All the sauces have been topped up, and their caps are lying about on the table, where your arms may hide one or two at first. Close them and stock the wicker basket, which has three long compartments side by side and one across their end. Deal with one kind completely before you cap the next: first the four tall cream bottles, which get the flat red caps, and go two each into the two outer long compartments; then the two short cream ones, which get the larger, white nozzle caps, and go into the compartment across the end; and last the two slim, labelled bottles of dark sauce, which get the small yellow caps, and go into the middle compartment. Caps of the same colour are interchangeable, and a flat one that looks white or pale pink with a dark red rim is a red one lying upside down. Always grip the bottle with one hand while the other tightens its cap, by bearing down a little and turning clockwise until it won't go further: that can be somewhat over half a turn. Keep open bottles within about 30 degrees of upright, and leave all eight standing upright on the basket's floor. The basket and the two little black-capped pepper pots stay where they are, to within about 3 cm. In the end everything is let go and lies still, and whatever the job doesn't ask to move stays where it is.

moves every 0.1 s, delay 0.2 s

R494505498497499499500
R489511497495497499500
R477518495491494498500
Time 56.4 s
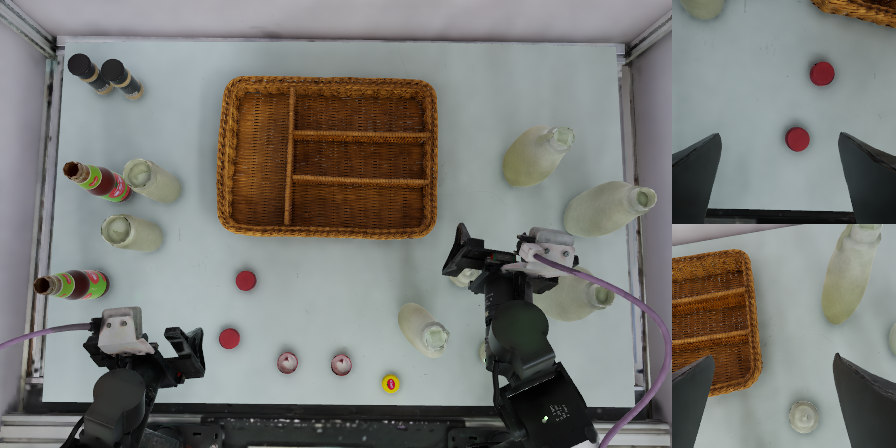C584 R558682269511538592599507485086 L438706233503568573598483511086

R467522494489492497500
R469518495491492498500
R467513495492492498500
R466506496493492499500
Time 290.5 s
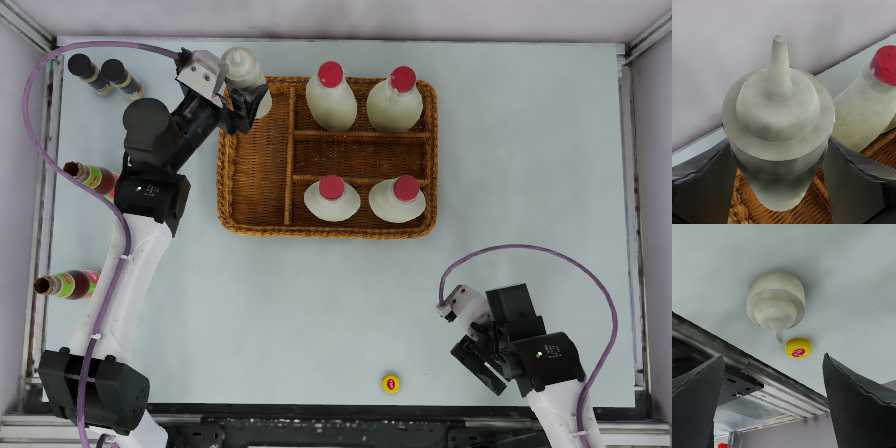C584 R574730219500600498567501575071 L470691331557518580582497443058

hold
hold
hold
R500506503502500500500 L500504501503500499490
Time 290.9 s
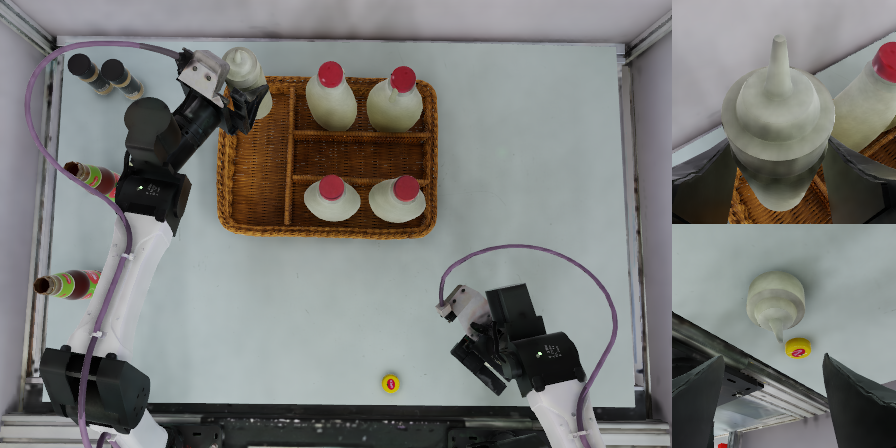C584 R574730219500600498567501575071 L470692331557519580582497443058

R500511505 L500508503505500499490
R501521503502500500500 L500519503505500500490
R502528501 L500525503505500500490
R502533499 L501529503505500500490
R502533500 L500530503504500500490
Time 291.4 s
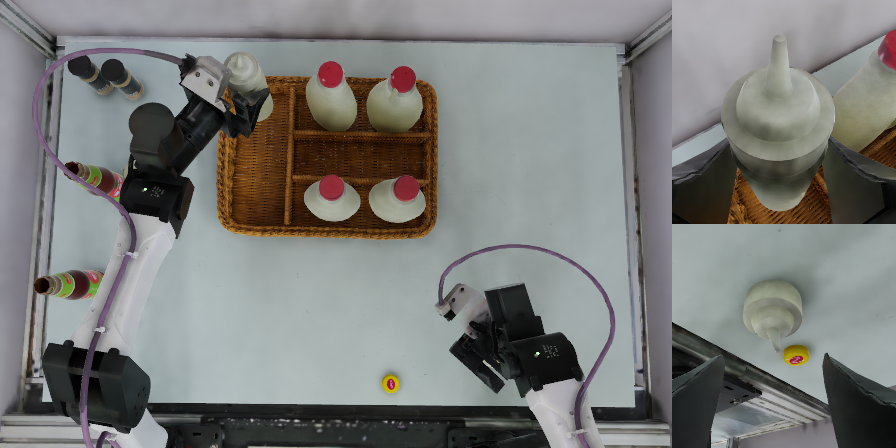C584 R574734220500600500567500575071 L470698331557518580582497443058

R501532501 L501528503504500499490
R501529501499500500500 L500525503505500499490
R501523501 L501523503505500499490
R502518500 L500520503505500499490
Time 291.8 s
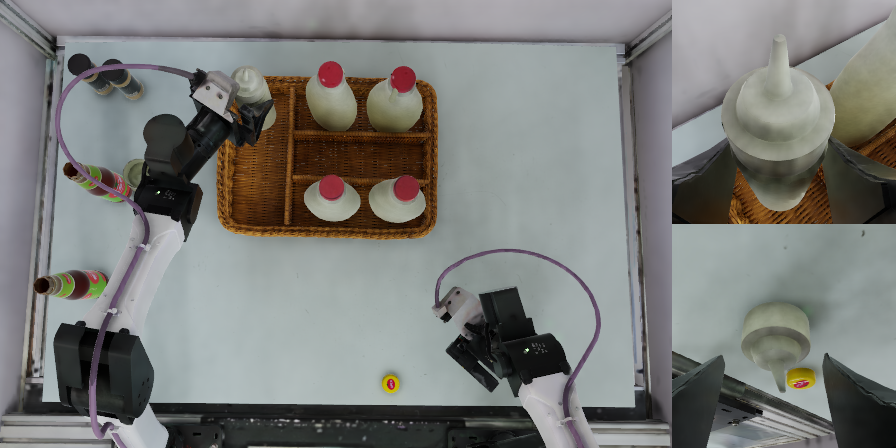C584 R574743219500600499567501575071 L470710330557519580582497443058

R502514499 L501516502504500499490
R502510498 L500512502504500499490
R502507497 L501508501504500499490
R502506496 L500506502504500499490
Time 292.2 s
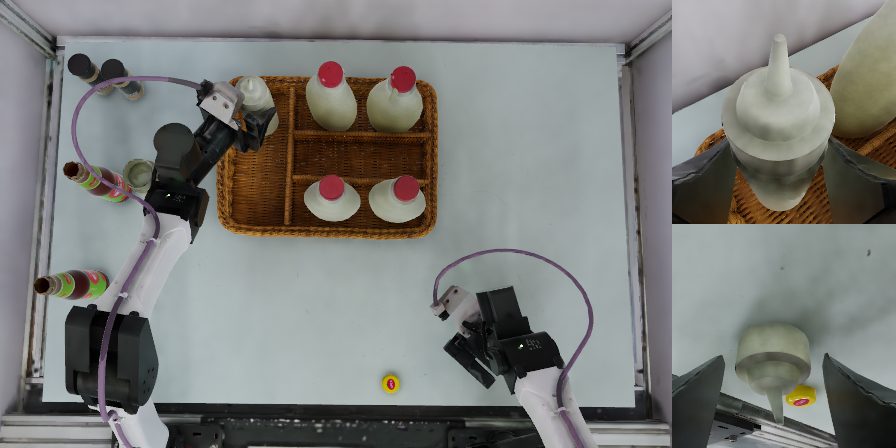C584 R574746219500600500567500574071 L470718330557519580582497443058

R502506495497500499500 L501506501503500499490
R502505495497500499500 L500504501
R502503497 L501504500
L500505500
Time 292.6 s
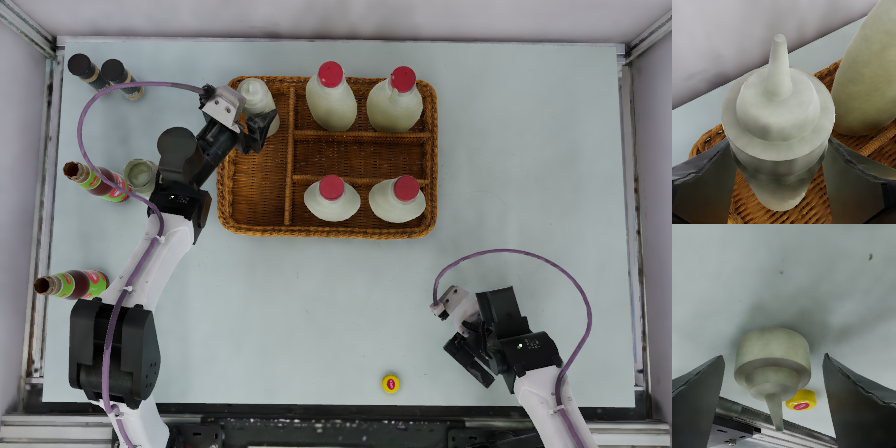C584 R574748219500600499567501574071 L470721331557518581582498443058

L500507500
L500508500
L500507499
L500507499
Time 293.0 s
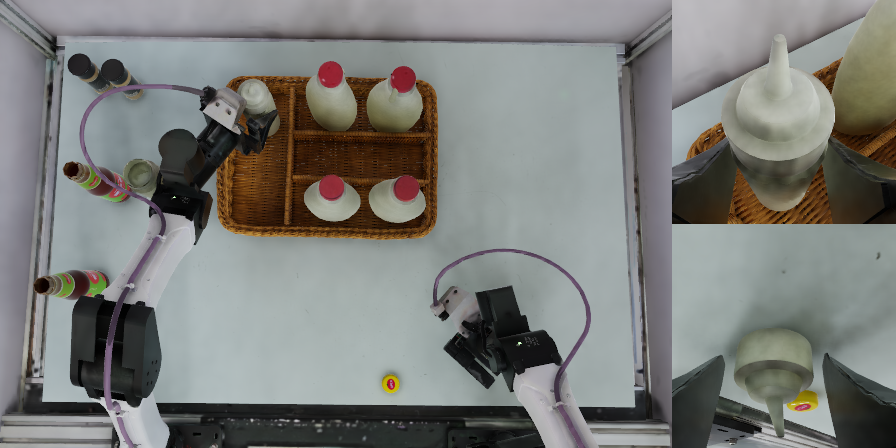C584 R575748219500600498567501574071 L470721331557516581582499443058

L500507499
L500507499
L500507499
L500507499
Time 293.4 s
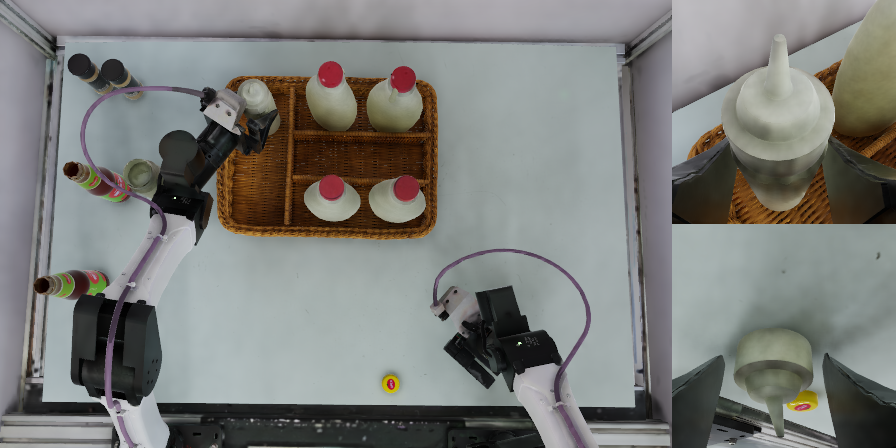C584 R575748219500600498567501574071 L470721331557515581582499443058

L500507498
L500507498
L499507499497500500490
L499507499497500500490
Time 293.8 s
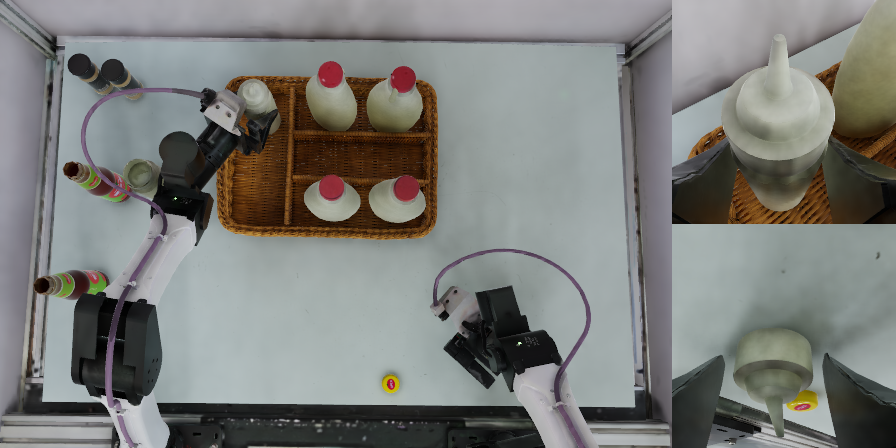C584 R575748219500600498567501574071 L470721331557514581582500442058

L499507499497500500490
L500507499497500500490
L500507499497500500490
R499500500500500500471 L500507499497500501526
R499500500500500500471 L500507499497500501526
R499500500500500500479 L500507499497500501523
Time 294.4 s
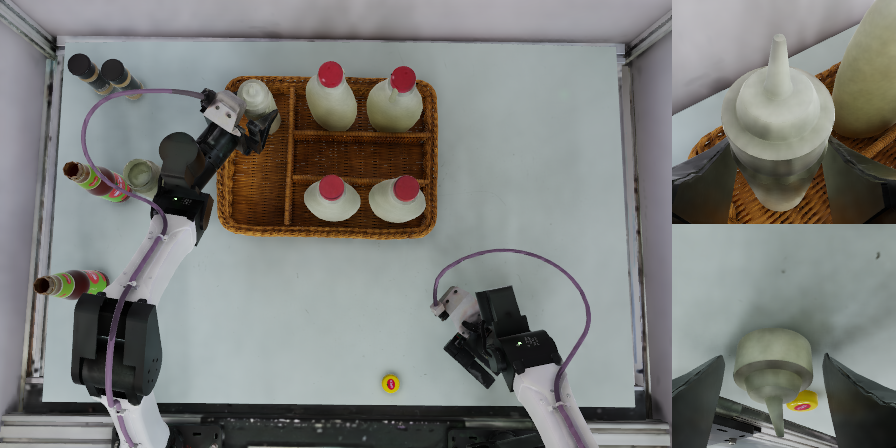C584 R575748219500600498567501574063 L470721331557514581582500442059

R499500500500500500488 L500506499497500500500
R499500500500500500488 L500505499
R499500500500500500488 L500504499
hold
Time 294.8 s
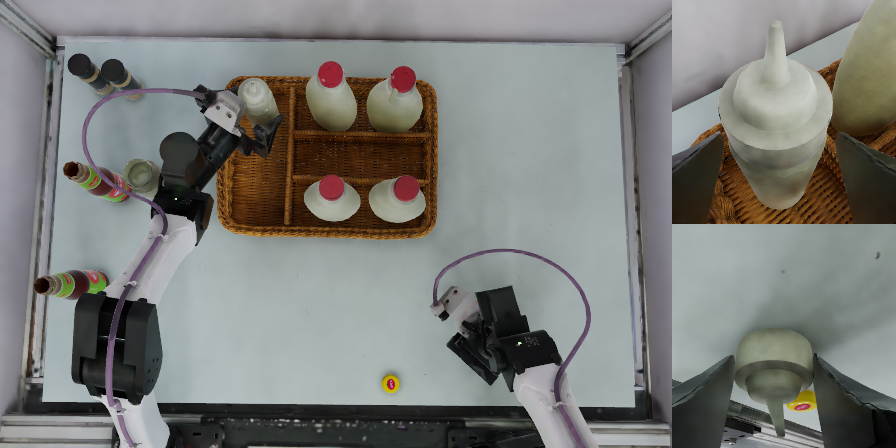C584 R575748219500600498567501574055 L470723331557515581582499442082

R501493497498499499490 L497496494
R502487494497499499490 L494492489501501500500
R500479497498494499490 L483487479501499500500
R498471502499490500490 L473478472502497500500
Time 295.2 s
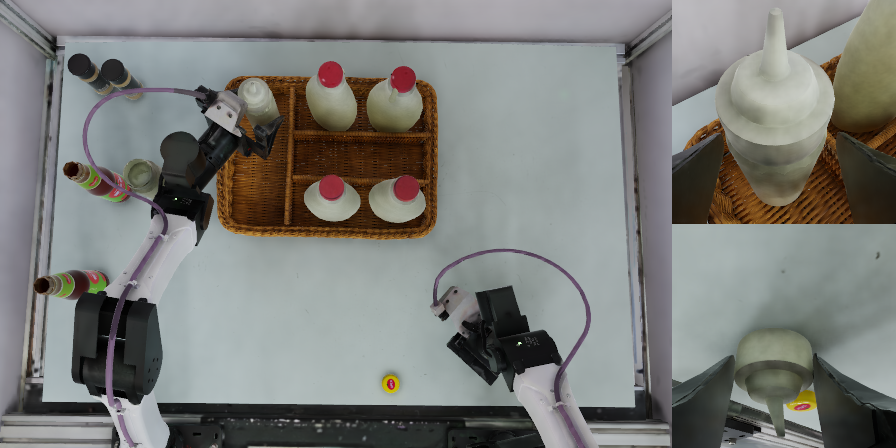C584 R575748218501600497567502574055 L470724330557517580582498442082

R492464510502482501490 L469463475505491499500
R489462513503477501490 L472452483509486499500
R486462512502473501490 L479457482509480500500
R486463510502472500490 L481469477507474500500
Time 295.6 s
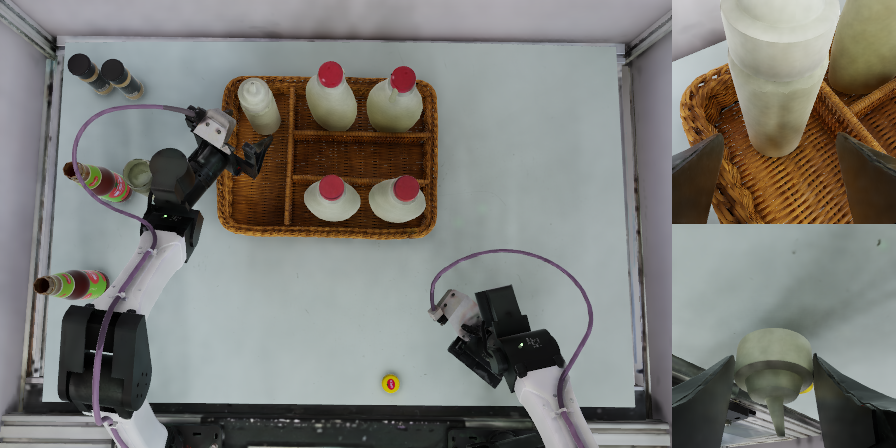C584 R573740220501600498555501583055 L462724321552521583585496448082

R485462510502471500490 L484478469504470499500
R485462510502471500490 L487477465505469499500
R484461511502471500490 L482474464507467499500
R484461511502471500490 L476473463508465498500
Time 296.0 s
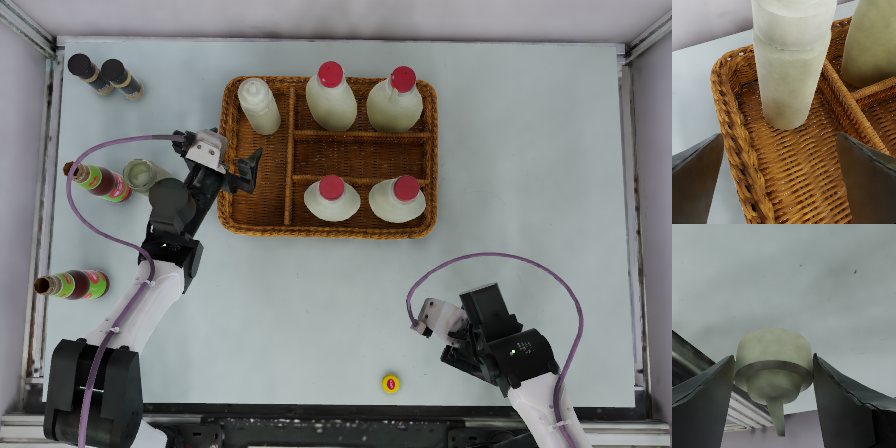C584 R568731224501600500531500595055 L460724309532525591594498467082

R483462509502471500490 L471477462508464498500
R484464508502471500490 L469481461507464498500
R489473504500478499490 L473482473507472498500
R489473504500478499490 L471485472507473498500
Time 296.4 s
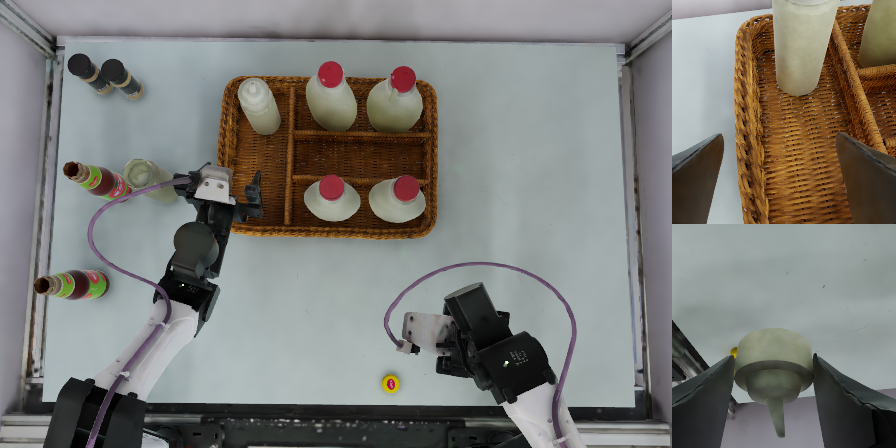C584 R563722227500600504508496600055 L457723298509524597600501490082

R487472505500477499490 L469487469507473498500
R483467507501473499490 L466492465507472498500
R481465508502471500490 L465491467507472498500
R481465506502471499490 L457492478508472498500
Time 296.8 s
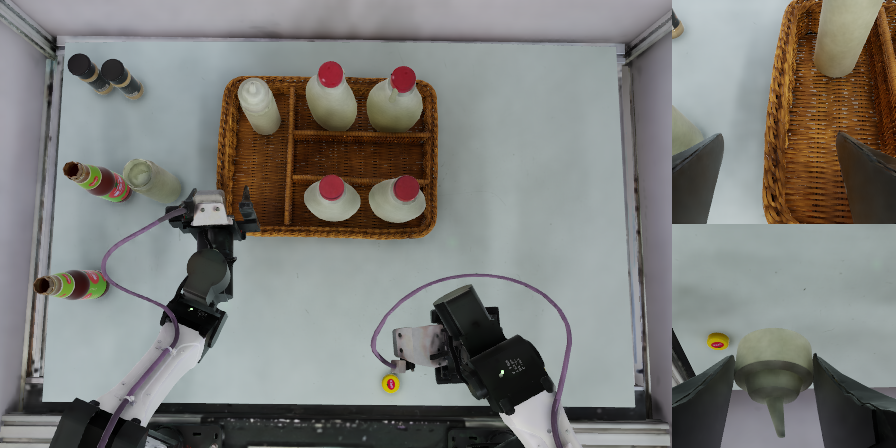C584 R559715230500600505486495599055 L451725289489524596599503511082

R482466505502471499490 L451494484507472498500
R488475502501478499490 L461493489507479498500
R490478502501481499490 L462496494506481498500
R491480501501483499490 L464500498504483499500
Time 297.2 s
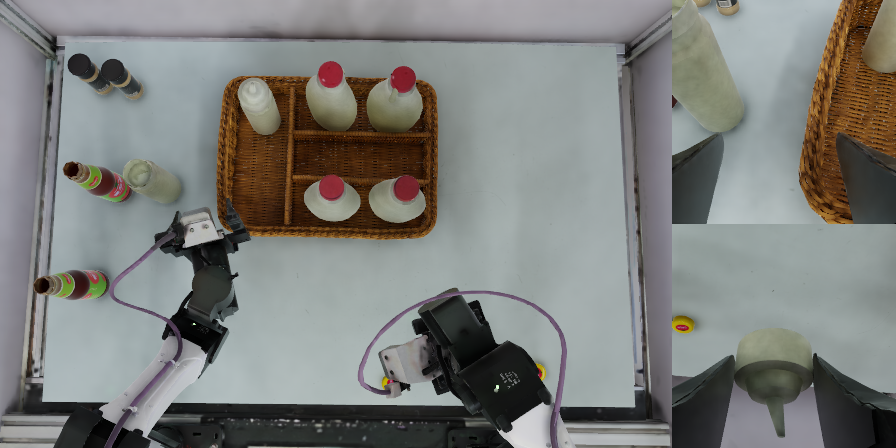C584 R552707233497600508461491592055 L442725285469522593595503531082

R489479502501484499490 L465503499503484499500
R489480502502486500490 L470505499502487500500
R491482501501488500490 L476501500503489500500
R492484501501489500490 L480497501504491499500
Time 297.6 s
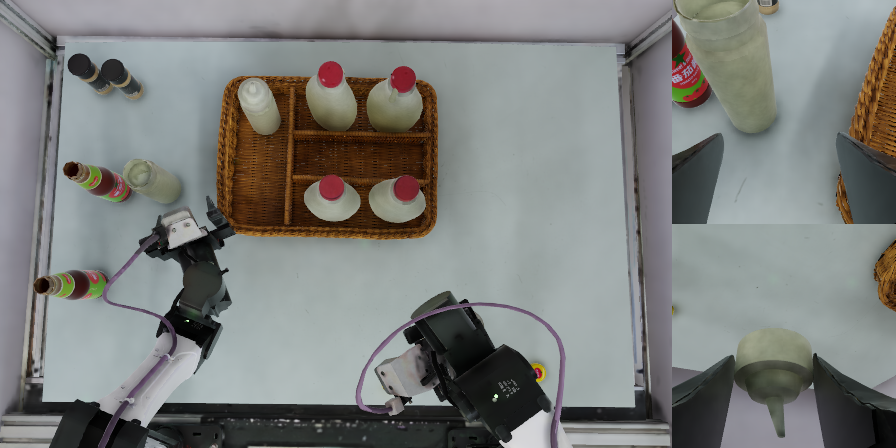C584 R550703234497600509449491586055 L433728285459522589591504541082

R492484501501490500490 L482496501504491499500
R493485501501491500490 L484496502504492499500
R494486501501492500490 L486495502504492500500
R494486501502492501490 L488493502504493500500
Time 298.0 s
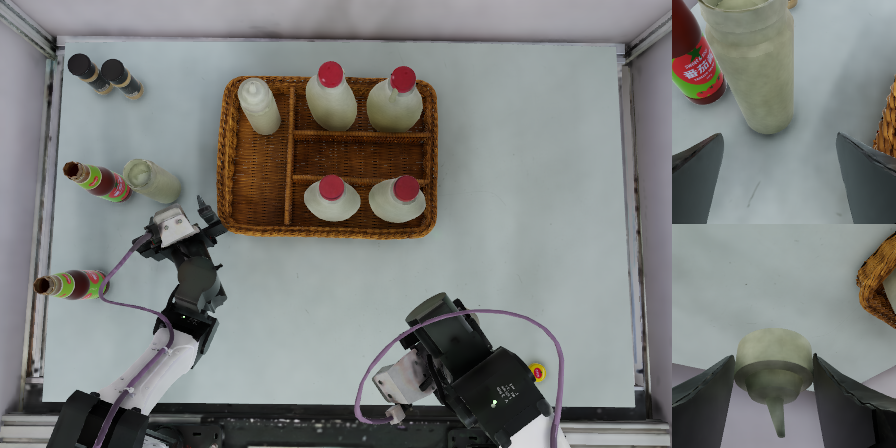C584 R547700234496599509442490581055 L430730285456522587589504545082

R493486501502493501490 L490490502505494499500
R494487501502493501490 L491488502506494499500
R495489500501495501490 L492488502506494499500
R497491500501497501490 L493488502506495499500
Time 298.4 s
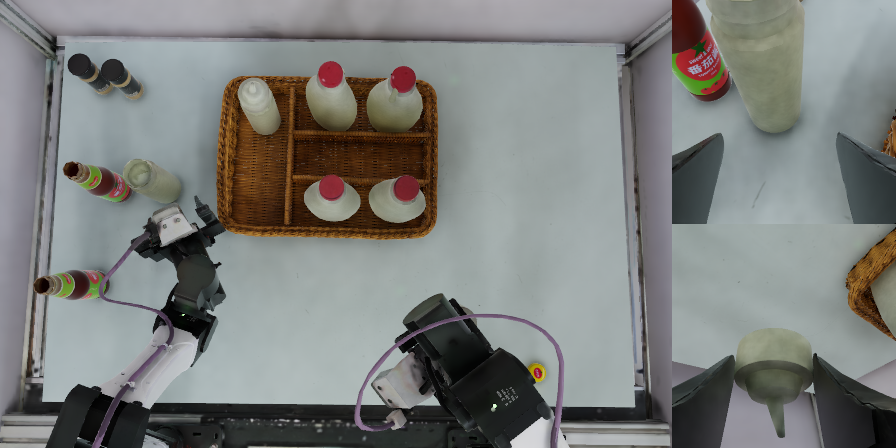C584 R546698235495599511438489577055 L429731285454523586589505546082

R498493499 L493489502505495499500
R498493499 L494490502504495499500
R498493499 L495492501503496499500
R498493499 L498494501502498500500
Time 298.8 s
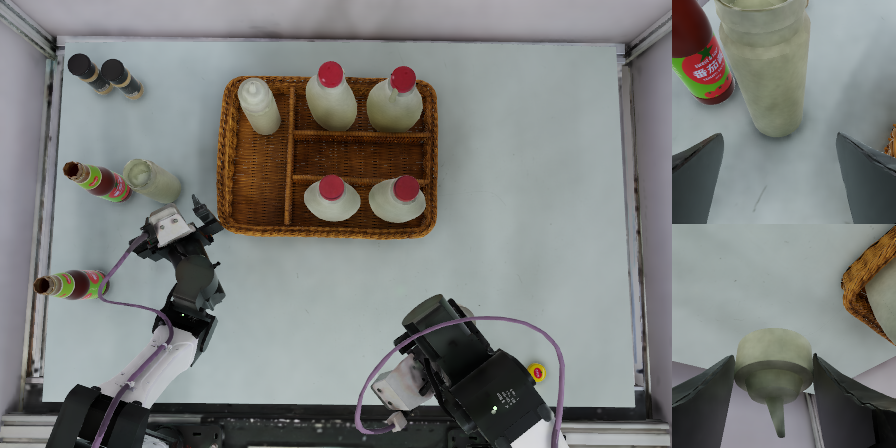C584 R546697235495599511437489577055 L428730285452521585587504548082

R498495499 L499497500
R499498499
hold
hold
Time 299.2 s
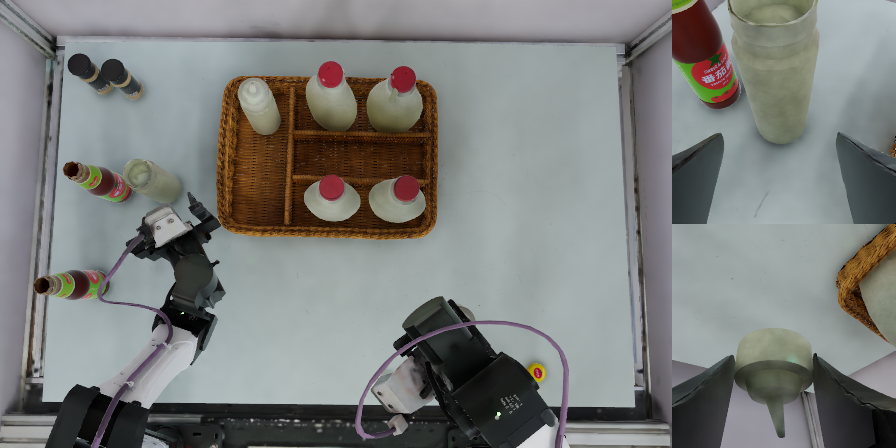C584 R545695235495599512436488576055 L427728285450519584586502551082

hold
L499492506504501500500
L497484512509502500500
L491485518512501501500
L487491522513501503500
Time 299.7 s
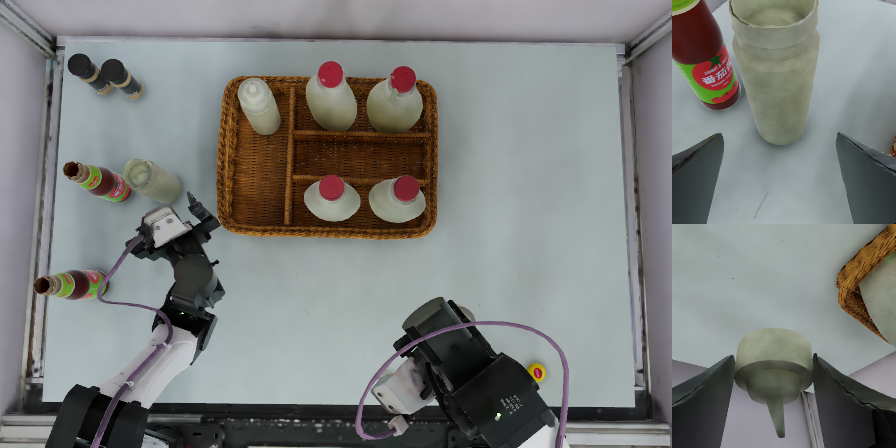C584 R545695235495599511436488576055 L425726286449515585585499552082

L488512524508501505500
L491524522505501506500
L497522518503502505500
L500519515502503504500
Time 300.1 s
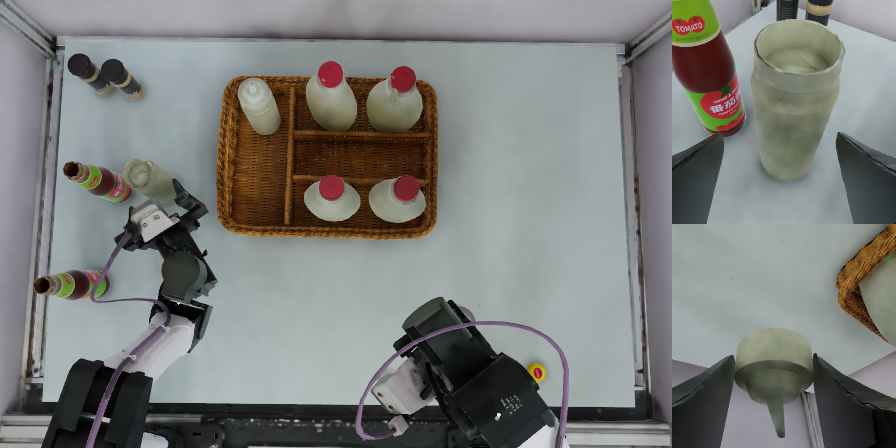C584 R545695235495599511436488576055 L420729292445509583583497555082

L501514513502503503500
L501515512501503503500
L501518509499503503500
L502517507499503503500
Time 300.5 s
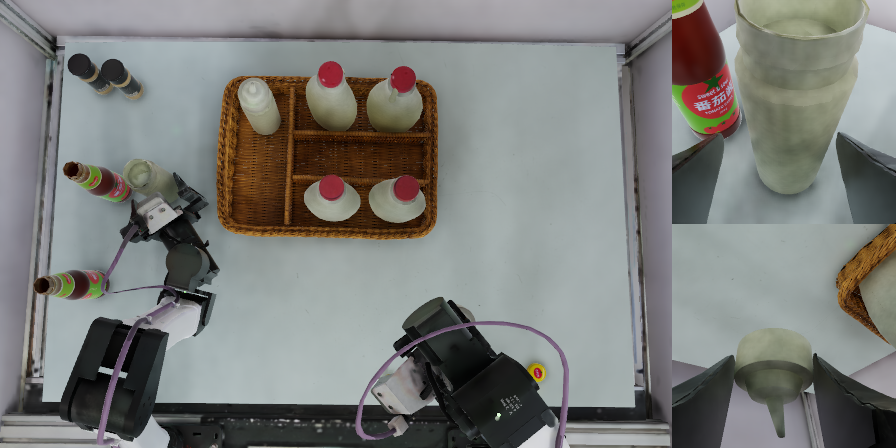C584 R545695235494599511436488576055 L419735295444505583583498556082

L503512506499503503500
L504511506499503503500
L503511505498503503500
L503513505498503502500
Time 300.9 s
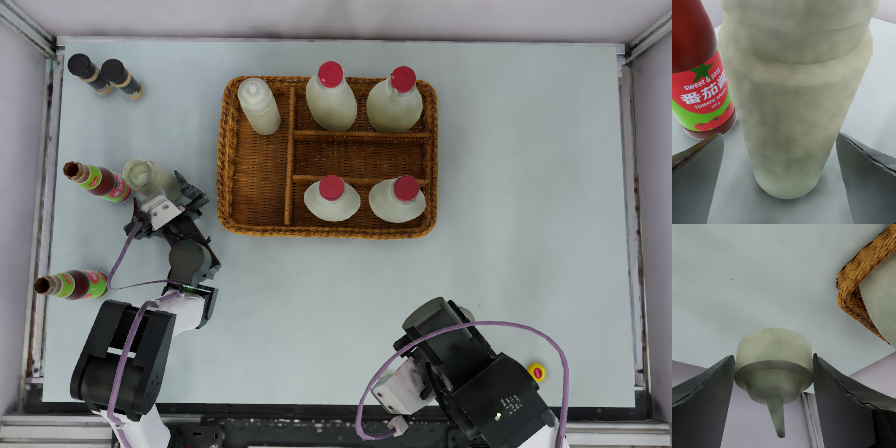C584 R545695235494599511436488576055 L418738297444504582582498556082

L502514504497503502500
L502515503497503502500
L502512503497503502500
L503510502497503502500
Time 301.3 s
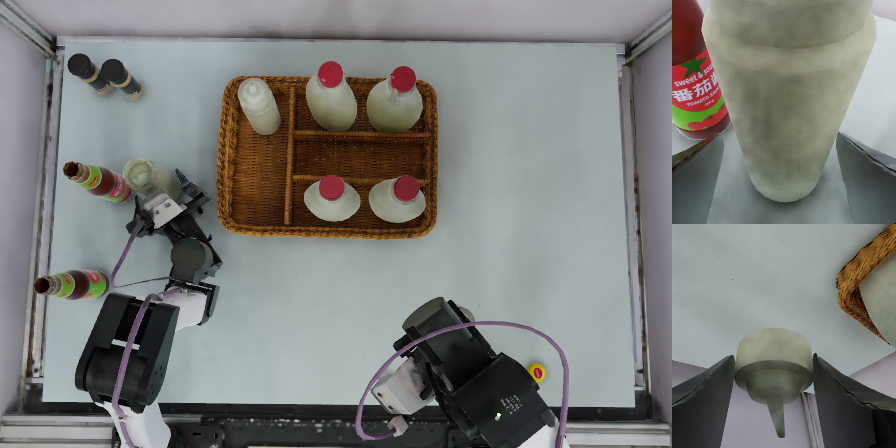C584 R545695235494599511436488576055 L418740297443505582582499557082

L504507502497503502500
L504506502498503502500
L504507502497503502500
L504507501497503502500
L504507501497503502500
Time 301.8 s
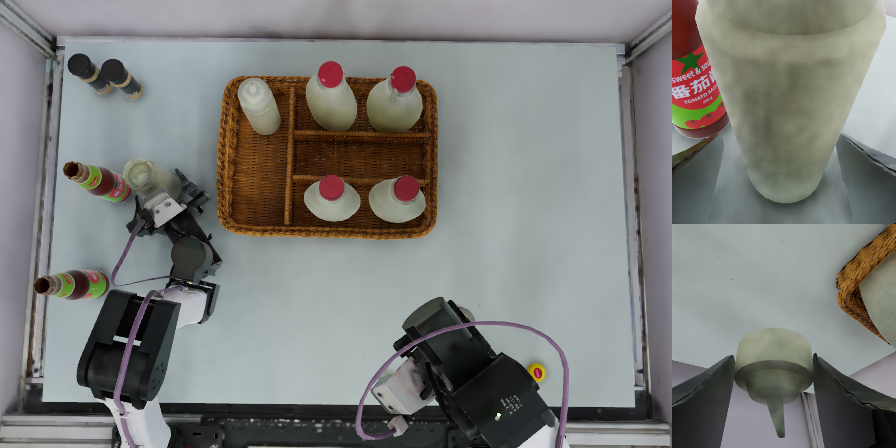C584 R545695235494599511436488576055 L418741298443504582582499557082

L504505501498503502500
L503504501
L502501500
hold
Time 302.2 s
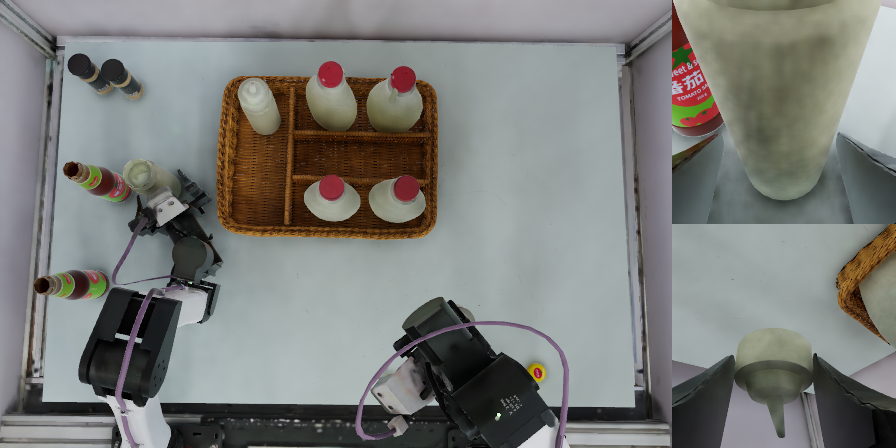C584 R545695235494599511436488576055 L418743298445506583584502555082

L501498500
hold
hold
hold
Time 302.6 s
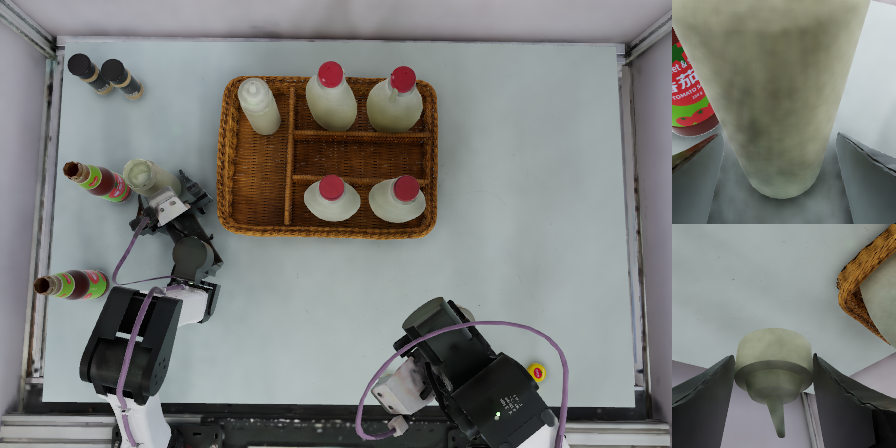C584 R545696235494599511436488576055 L419743298446505584584502554083

hold
hold
L499500499500500500460
L499500499500500500460
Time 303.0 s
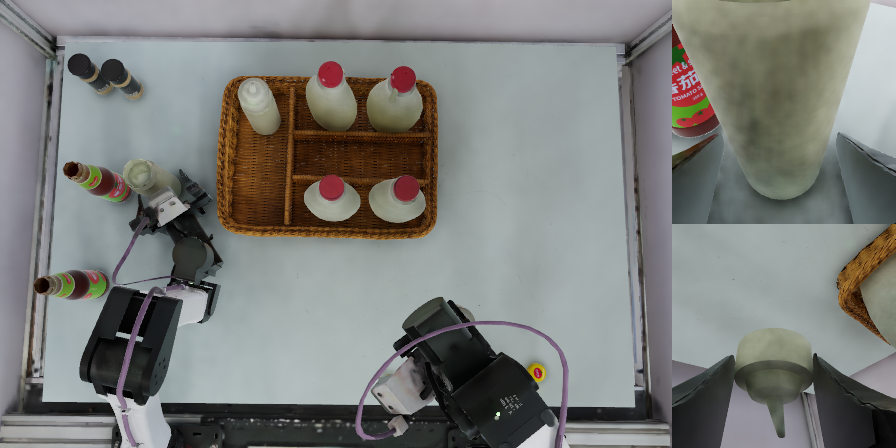C584 R545696235494599511436488576055 L419743298446505584584502554077

L499500499500500500468
L500500499500500500483
L500500499500500500483
L500500499500500500483
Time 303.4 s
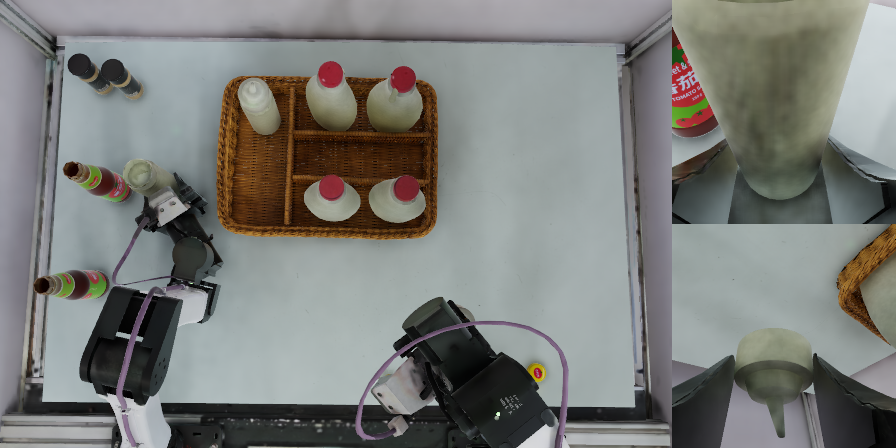C584 R545696235494599511436488576055 L419743298446505584584502554058

L500493499
L500485499
L500468499
L499451499
L499435500
L500422503505499498490
L500432503505499499490
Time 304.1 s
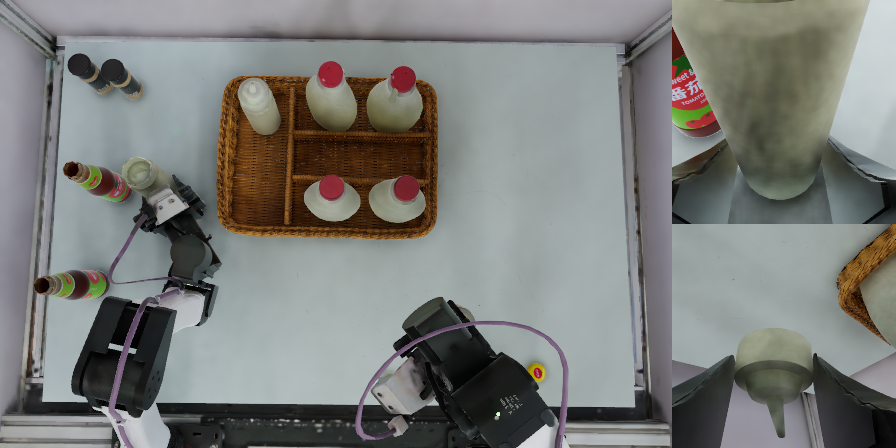C584 R545696235494599511436488576055 L418737297446509584584506554058

L500447502504499499490
L500466504503499499490
L500475505504500499490
L501474507506500498490
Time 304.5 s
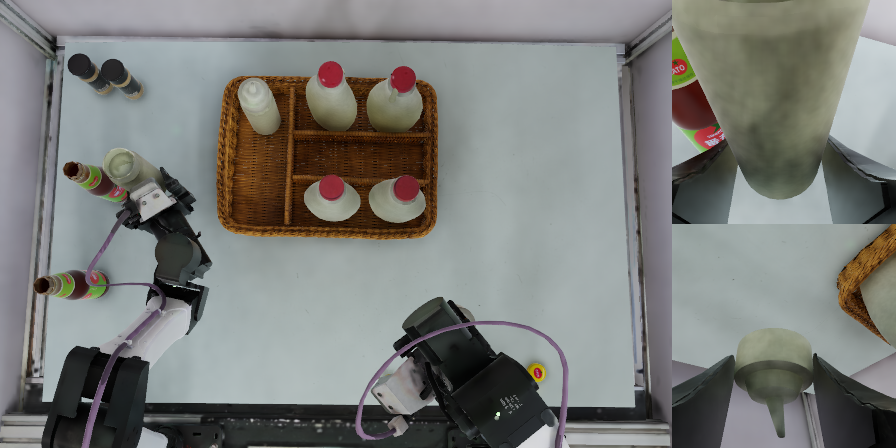C584 R545696235494599511436488576055 L418725297446509583584506554058

L501469508509500498490
L502467508510499498490
L501465509511499497490
L501466509511499497490
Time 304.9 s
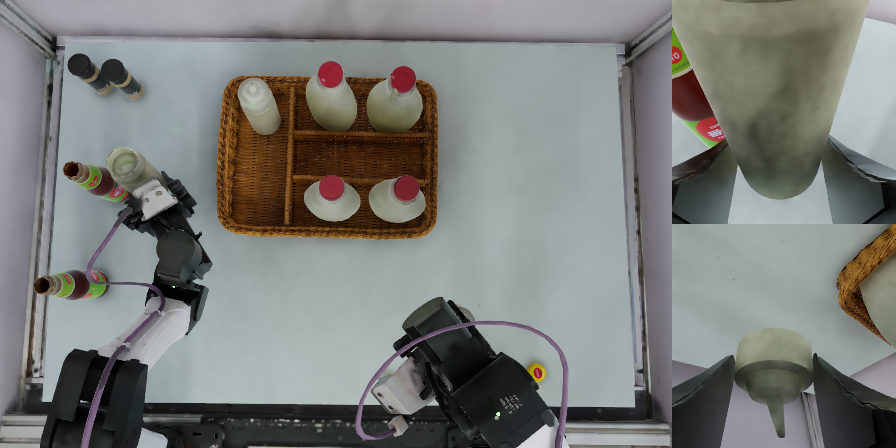C584 R545696235494599511436488576055 L418727296446512583584509554058

L500472506509499498490
L500485503506500499490
L500498500
L499504500
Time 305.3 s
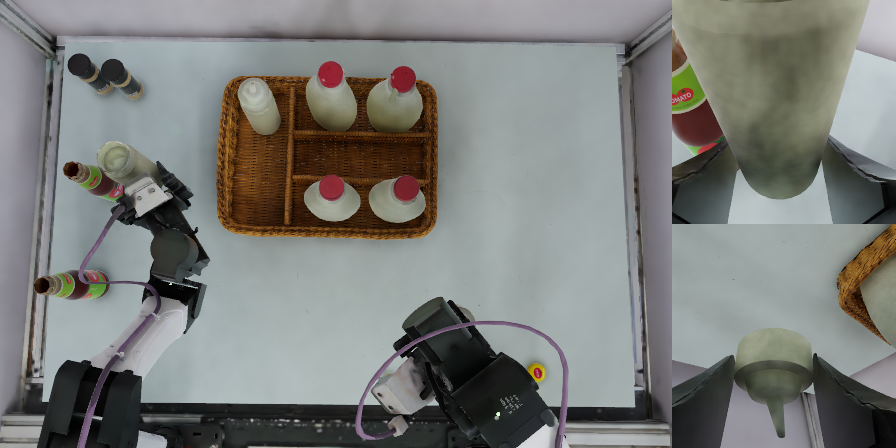C584 R545696235494599511436488576055 L419717299446505584584502554058

L500505499
L500506499
L500507499
L500508499
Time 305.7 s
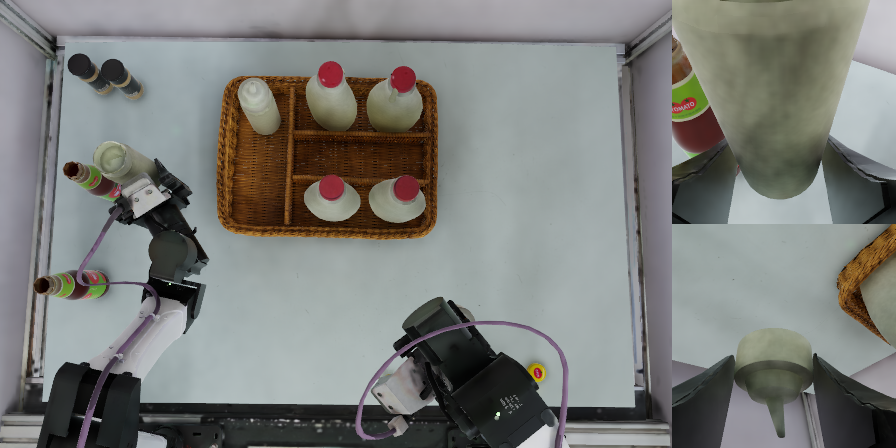C584 R545696235494599511436488576055 L419716299446504584584501554058

L500508499
L500509499
L500508498
L499506498
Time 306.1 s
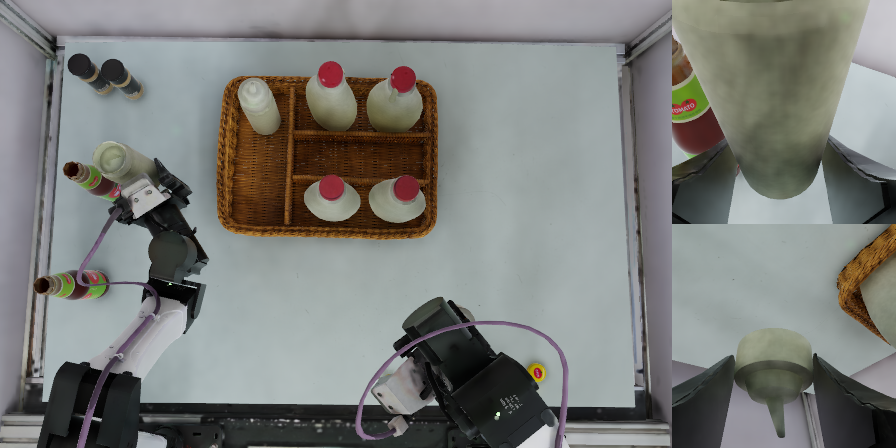C584 R545696235494599511436488576055 L419717299446504584584501554058

L499504498
L499503498
L500503498
L500503498
hold
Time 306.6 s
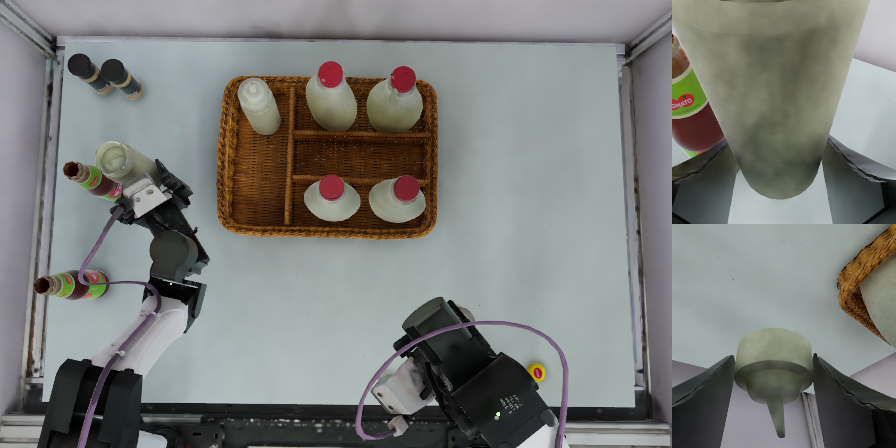C584 R545696235494599511436488576055 L419718299446505584584502554058

hold
hold
hold
hold
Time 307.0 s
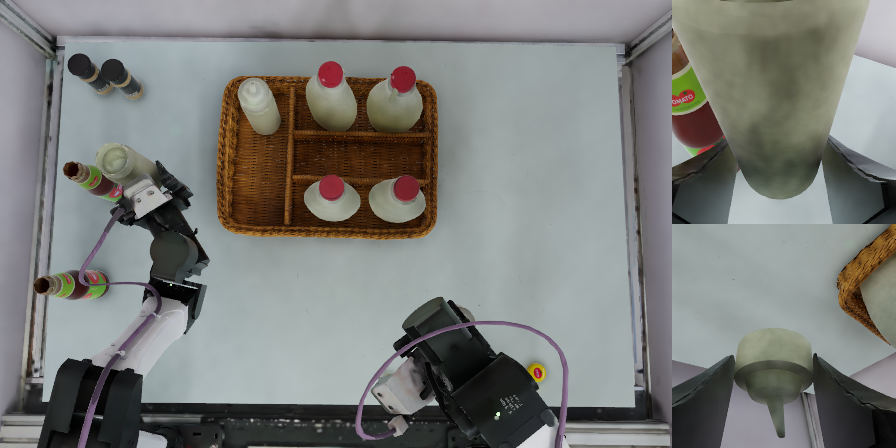C584 R545696235494599511436488576055 L419719298446506584584503554058

L507497500500504500490
L515495499501509500490
L526492494501515500490
L536485491503520500490
L546474487506525499490
L551466486508527498490
L541468490509522498490
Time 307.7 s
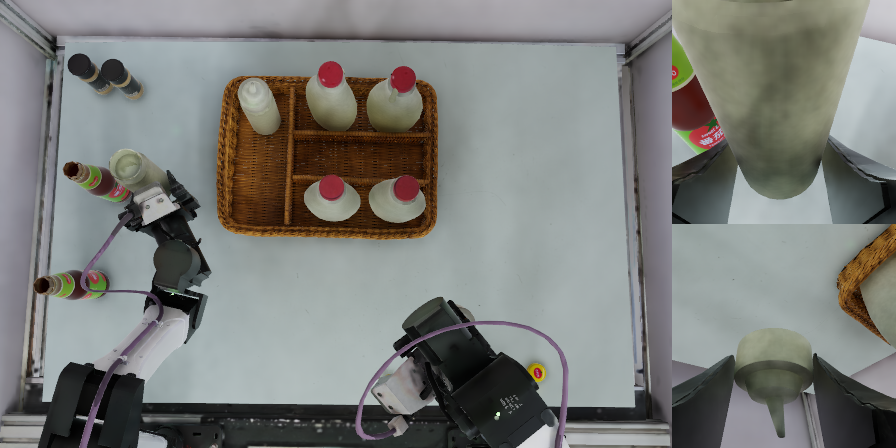C584 R545696235494599511436488576055 L425722294458509590591506542058

L541471489508522498490
L542476487508523498490
L537480487506520499490
L541477485507522498490
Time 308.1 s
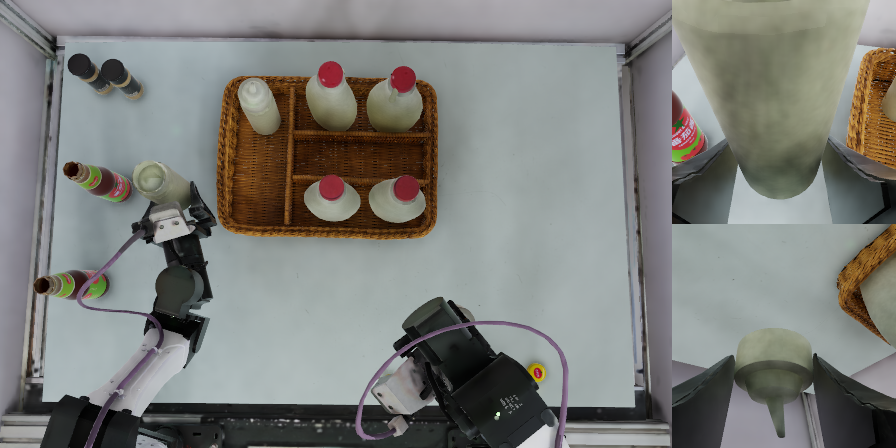C584 R545696235494599511436488576055 L435717290477507597597503523058

L544474485508524498490
L538476486508521498490
L542477484508522498490
L545478482508524498490
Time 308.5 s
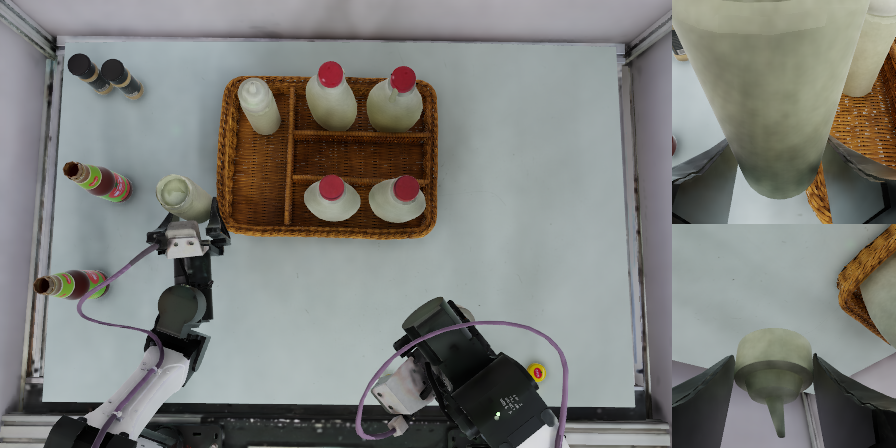C584 R545696235494599511436488576055 L446716285497506600600503503058

L538480483508521498490
L541479480508523497490
L543478479509524497490
L538478482508520497490
